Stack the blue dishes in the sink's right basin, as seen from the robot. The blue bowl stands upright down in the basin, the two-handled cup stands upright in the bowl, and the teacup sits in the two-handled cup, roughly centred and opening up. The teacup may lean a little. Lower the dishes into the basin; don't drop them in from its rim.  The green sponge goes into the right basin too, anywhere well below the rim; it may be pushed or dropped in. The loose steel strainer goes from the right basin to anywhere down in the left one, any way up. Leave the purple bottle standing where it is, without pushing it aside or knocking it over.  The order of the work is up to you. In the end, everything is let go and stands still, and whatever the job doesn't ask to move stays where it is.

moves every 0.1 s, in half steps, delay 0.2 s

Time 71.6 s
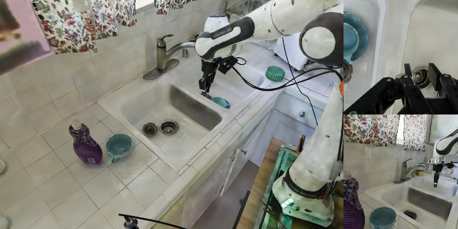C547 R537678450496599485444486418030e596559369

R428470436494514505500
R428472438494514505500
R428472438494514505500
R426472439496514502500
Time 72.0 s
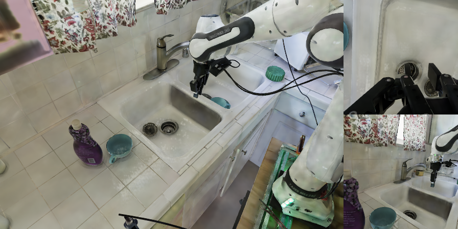C547 R526674442494599485441484421030e596557365

R428472440496512502500
R424470441496512504500
R422470443496512504500
R423472447496512504500
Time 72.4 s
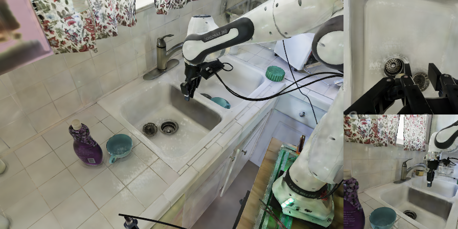C547 R516671433492598485439483423030e596557362

R419472449496512504500
R417474450496512502500
R417476452498512502500
R415478450498510502500
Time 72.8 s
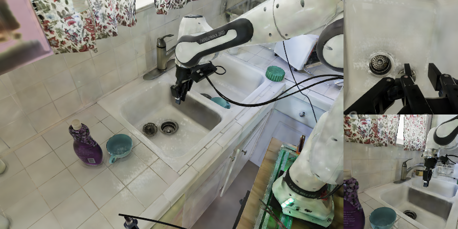C547 R505667424489598484437481425030e595556360

R413480448496510502500
R413484452496510502500
R411488452496510502500
R409492452496510500500
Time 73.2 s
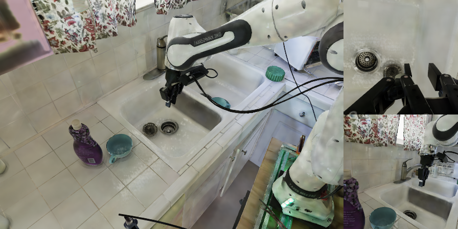C547 R495663415488598485435480426030e594556359

R407496452496508500500
R405500453498508500500
R403504451498508500500
R405506453498508500500
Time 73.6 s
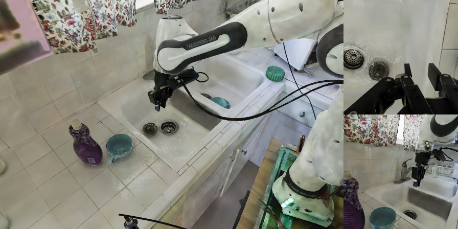C547 R484660407486598485434479428030e591557358

R405514453498508498500
R407520452498506498500
R412524458498506498500
R431524472498506498500
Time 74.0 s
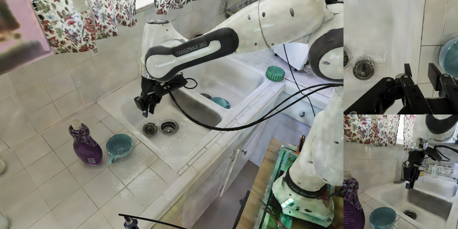C547 R472660398485598485433479428030e586559357

R442528479498506498500
R450530485500506498500
R452530484
R456528484
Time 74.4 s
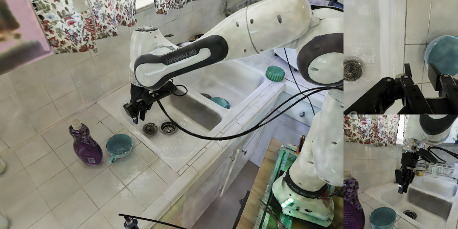C547 R464662392485598484433478429030e580562358

R460526486
R465522491
R469520493
R469520495
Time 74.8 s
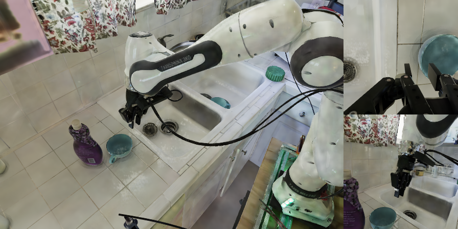C547 R460665389485598484433478429030e577563358

R471520493
R471520495
R476518496
R480516500
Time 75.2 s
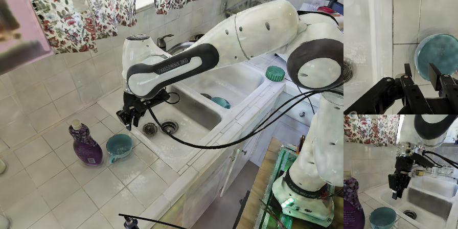C547 R458666387484597484433478429030e576564358

R482514504
R484512503
R484510503
R484510503
